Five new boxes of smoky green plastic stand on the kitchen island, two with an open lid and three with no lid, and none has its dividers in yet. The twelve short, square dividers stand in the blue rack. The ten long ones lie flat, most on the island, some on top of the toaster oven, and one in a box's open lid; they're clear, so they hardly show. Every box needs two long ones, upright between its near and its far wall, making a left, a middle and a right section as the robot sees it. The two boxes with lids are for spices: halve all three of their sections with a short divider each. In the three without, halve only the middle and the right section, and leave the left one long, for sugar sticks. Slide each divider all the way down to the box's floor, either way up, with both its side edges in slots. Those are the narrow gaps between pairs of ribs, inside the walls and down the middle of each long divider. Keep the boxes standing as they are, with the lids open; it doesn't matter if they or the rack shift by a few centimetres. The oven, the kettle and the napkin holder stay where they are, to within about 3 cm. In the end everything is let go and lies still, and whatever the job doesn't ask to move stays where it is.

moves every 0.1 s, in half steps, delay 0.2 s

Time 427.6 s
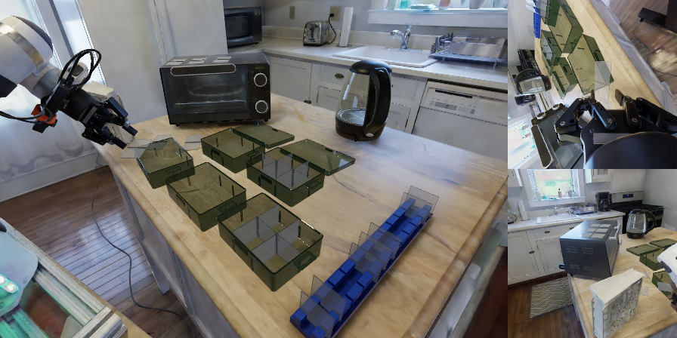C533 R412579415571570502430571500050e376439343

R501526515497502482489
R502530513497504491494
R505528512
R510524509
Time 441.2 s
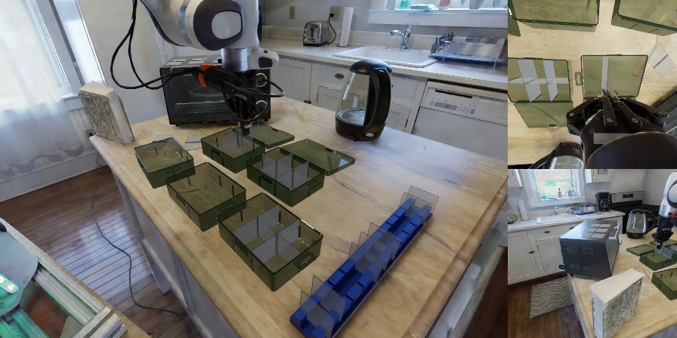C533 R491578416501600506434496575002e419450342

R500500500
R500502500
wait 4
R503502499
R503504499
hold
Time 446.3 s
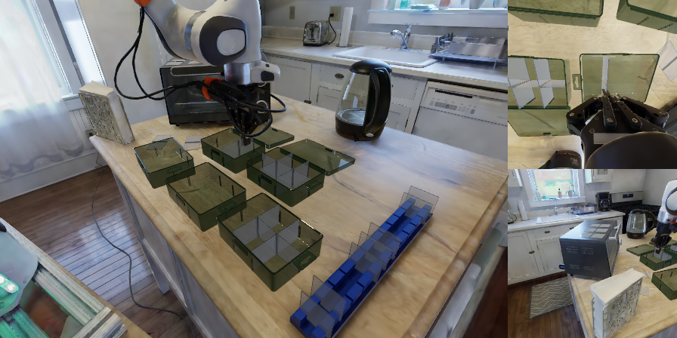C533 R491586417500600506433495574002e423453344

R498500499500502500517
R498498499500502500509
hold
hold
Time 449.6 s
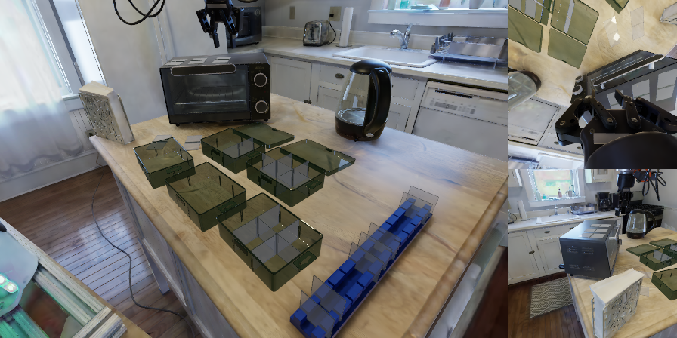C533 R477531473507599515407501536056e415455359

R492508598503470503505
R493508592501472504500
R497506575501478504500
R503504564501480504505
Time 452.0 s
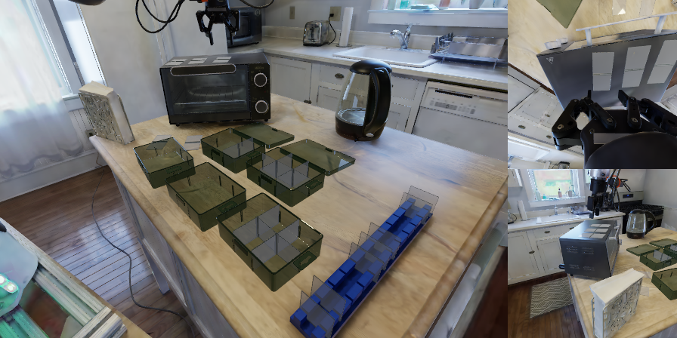C533 R472533503502598520400500510066e420480382

hold
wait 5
R500510494496498501500
R501522492494498500500
R501534492491496501500
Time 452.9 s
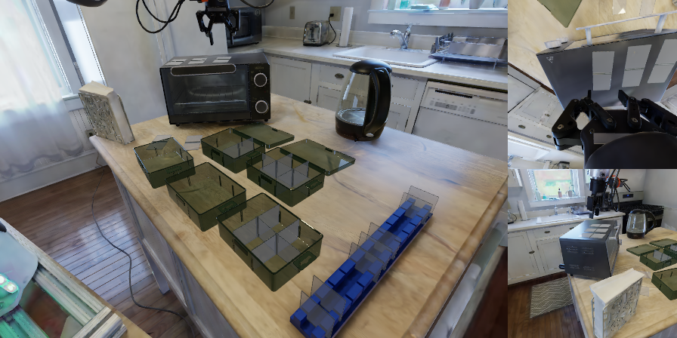C533 R472533502502598519400500510066e420481382

R502542494491496501500
R503542499493496502500
R503532503
R503526505
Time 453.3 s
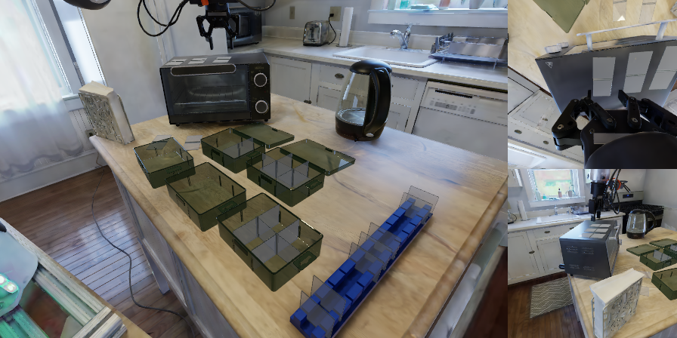C533 R472538500502599514400501508066e420482383

R503520505
R503518505
R503518505
R503522505
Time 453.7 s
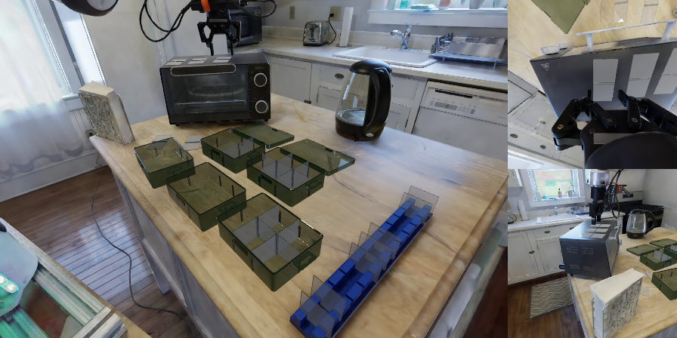C533 R472542500501599513400500507066e420484384

R502524507
R502522507
R504516508
R504510506
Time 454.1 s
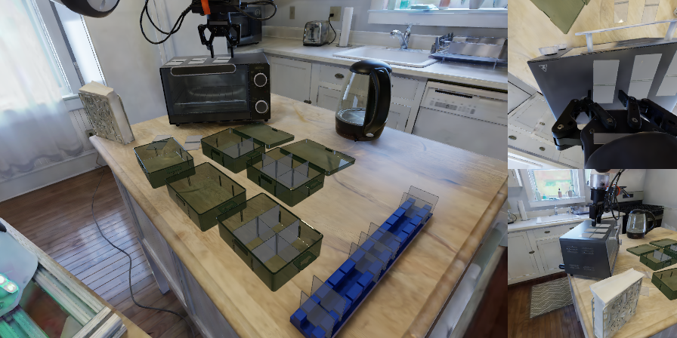C533 R472544500501599512400500507066e420484384

R504508506
R504506508
R502506507
R503506503
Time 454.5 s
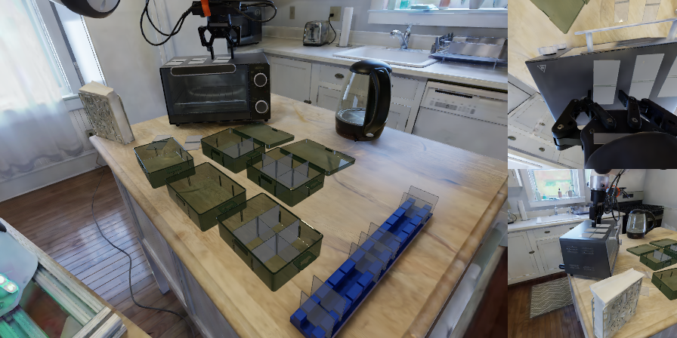C533 R472544500501599513400500507066e420484384

R502504501
hold
hold
R497500497500498500474
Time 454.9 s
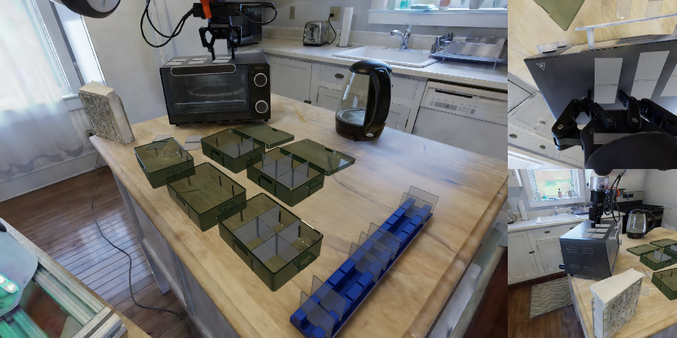C533 R473545501501599514400500507066e421484384

R497500497500498500474
R497502495498500499477
R499506496498500499486
R499508496497500501491
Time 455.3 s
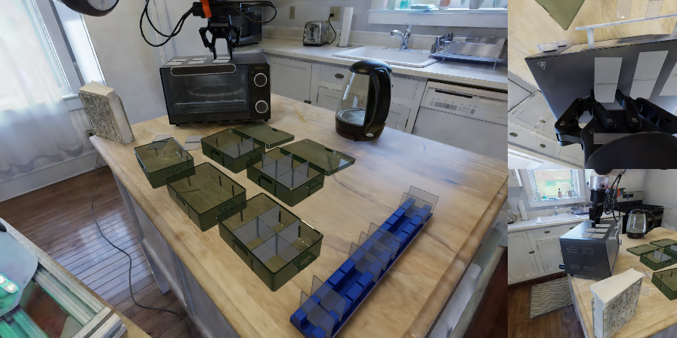C533 R472544501502599515400501507049e421484383

R499508496497500501491
R501508496497500501491
R499508496
R501508496
R499508496
R499508496
R501508496
R499508496
R501508496
R501508496
R499508496
R499508496
R501508496
R501508496
R499508496
R501508496
R499508496
R499508496
R501508496
R499496496
R499484496
R495456488
R490430480
R475420460
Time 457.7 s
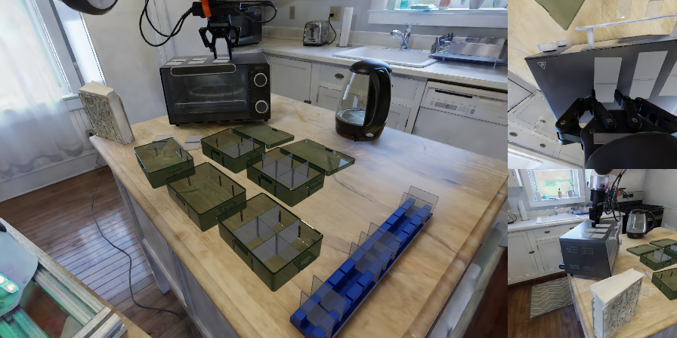C533 R472544501502599514400501507049e420482382

R458418442
R447432435
R438450425499498502490
R432466417
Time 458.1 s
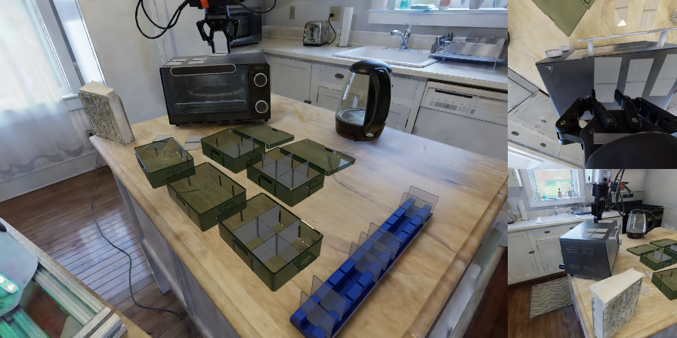C533 R470536495502599513400501505049e420475377

R428476412
R427480407499500502490
R428478405
R429476406
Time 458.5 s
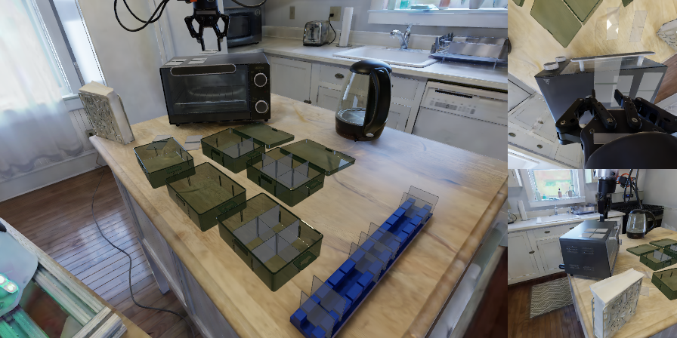C533 R461535483501599511400500503049e415459365

R446474434
R447472435
R445470436506498500490
R440470432506498500490
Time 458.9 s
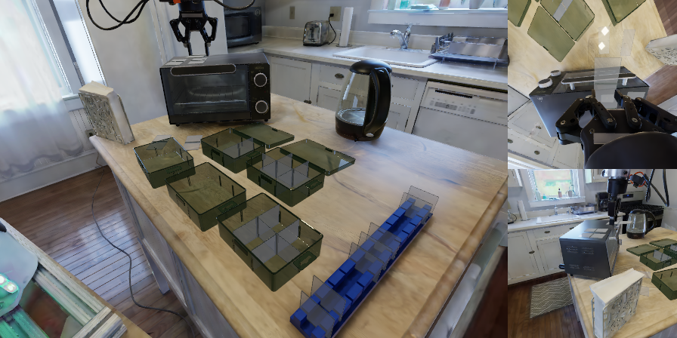C533 R455536472501600509400500504049e409450356

R453468451506498500490
R451468449507498498490
R448468447507498498490
R441470441506498500490
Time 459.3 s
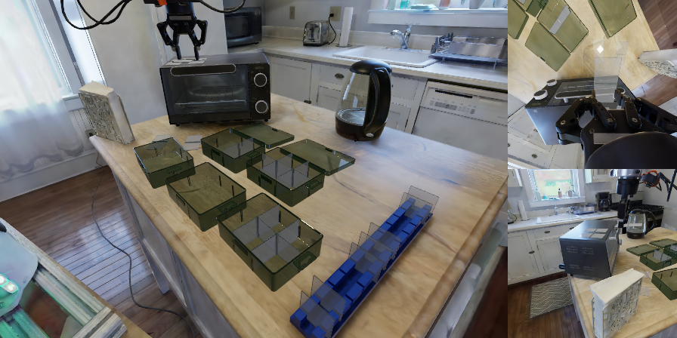C533 R448537461500600508400500503049e400444349

R438480438507498498490
R440490439507498498490
R442498444508496496490
R449512450509496497490
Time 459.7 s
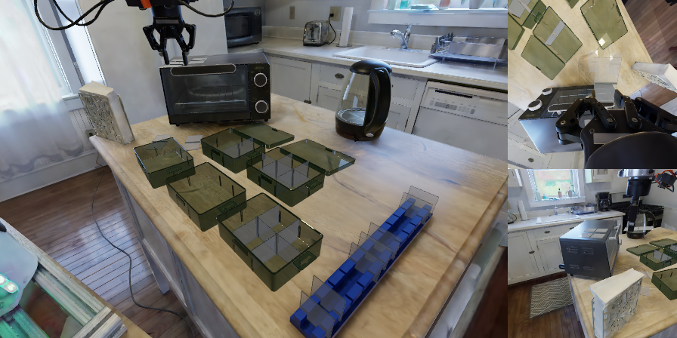C533 R441539450499600507400499502049e390440343

R453522457509498497490
R457530463509498499490
R459534470509498499490
R459536476509498499490
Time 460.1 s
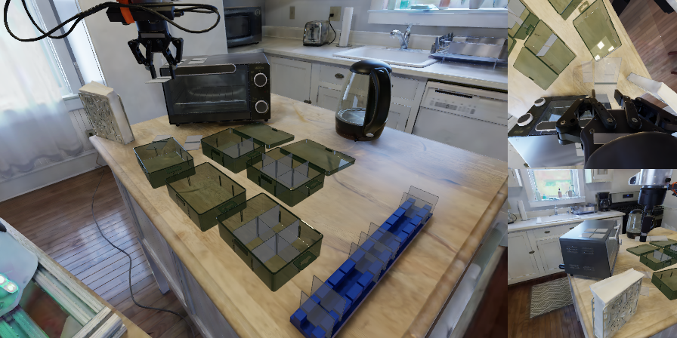C533 R434548439500600506400500501049e381437338

R458536480509496499490
R467512498511496499490
R466512500511496499490
R466516502511498499490
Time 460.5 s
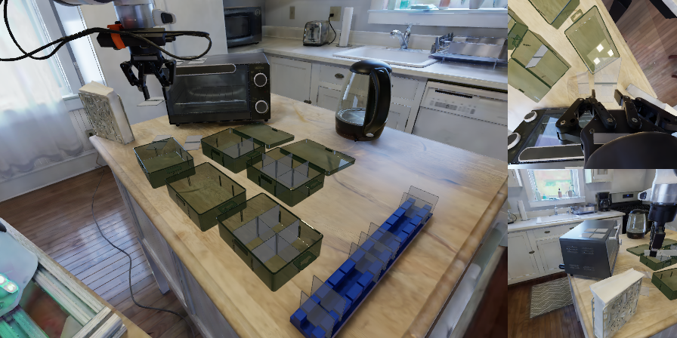C533 R429559430500600505400500500049e377437336

R461528496509498499490
R468512507509498499490
R467516506509496499490
R465520505511496499490
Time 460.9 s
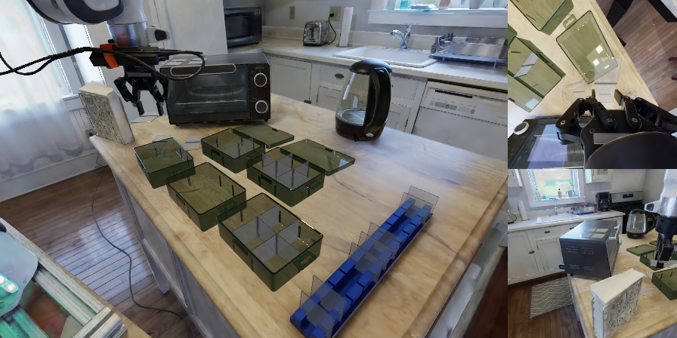C533 R425568424500600505400500500049e376437336

R464526501511496499490
R470514509511496499490
R472510514509498499490
R476504522509498499490
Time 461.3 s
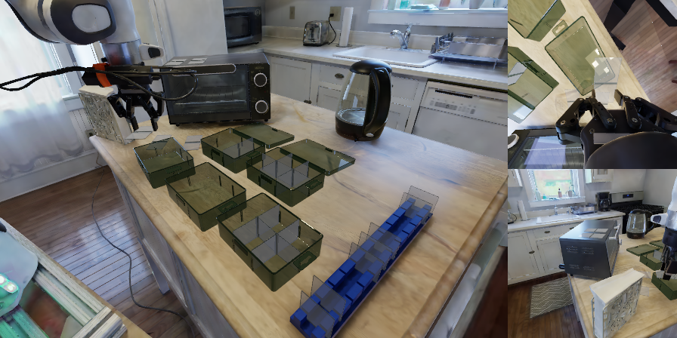C533 R421576418499600505400500499049e376437336

R477502526511498499490
R478502529511498499490
R479498533511498499490
R481494538510498501490
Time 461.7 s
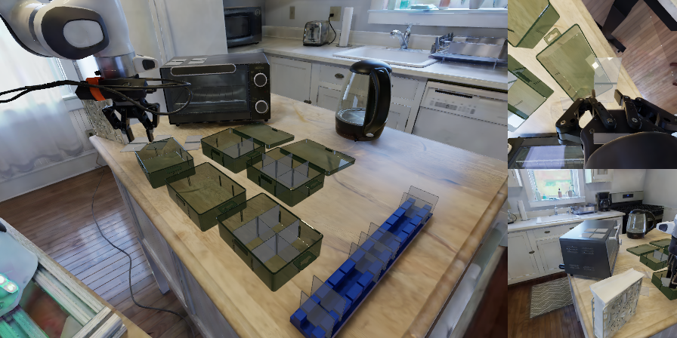C533 R419580413500600505400501498049e375437336

R483492541510498501490
R487488546510498501490
R488488551510498503490
R489492553510498503490
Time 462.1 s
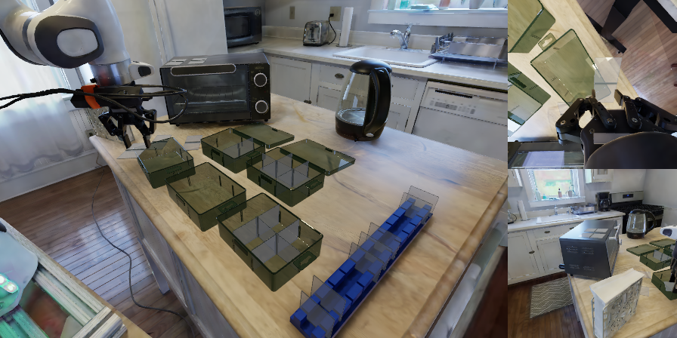C533 R418583411501600505400501498049e375437336

R489494553510498503490
R489498553508498502490
R490496551507498504490
R488496549507500504490
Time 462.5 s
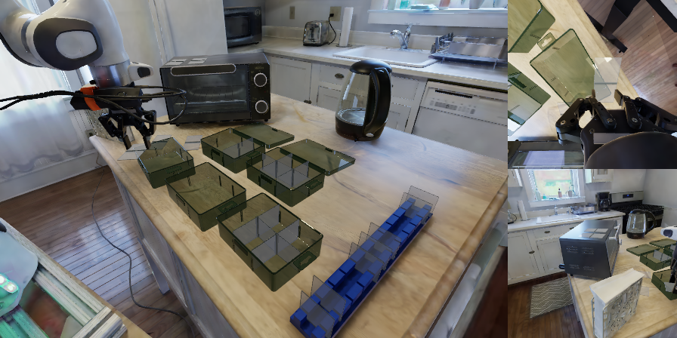C533 R418583411502600506400502498049e375437336

R488496549507500504490
R488496549507500504490
R489496547505500504490
R489496547505500504490
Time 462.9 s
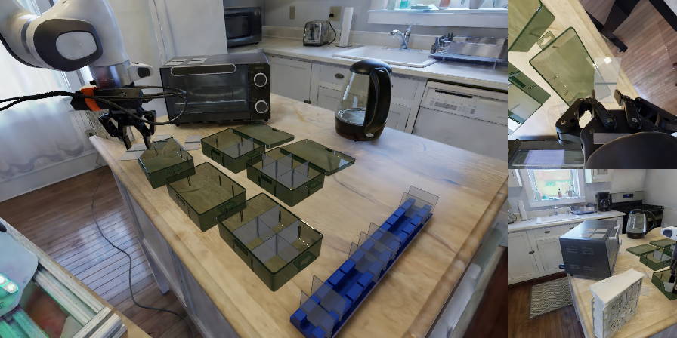C533 R418583412502600507400502498049e376437336

R490494545505500504490
R492494537
R498494527
R502494513
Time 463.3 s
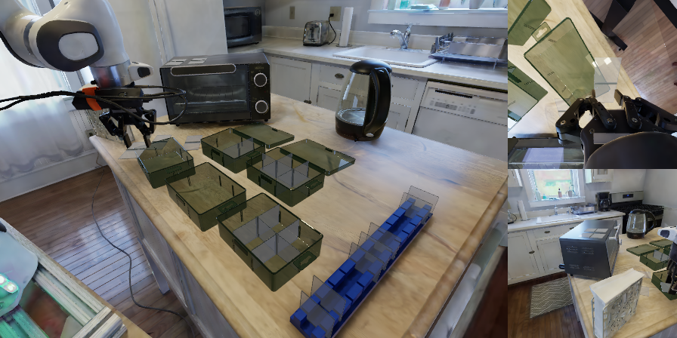C533 R416583416500600509400501497049e378437338

R503494505
R503494499
R504494495
R504494495
